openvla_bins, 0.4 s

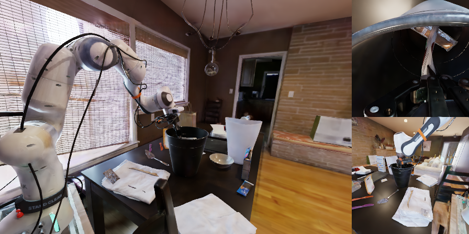R 28 144 913, 32 94 9, -13 -5 99, 1. Camera 549, 3 -98 -20

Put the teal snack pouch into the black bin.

128 128 128 128 128 128 0
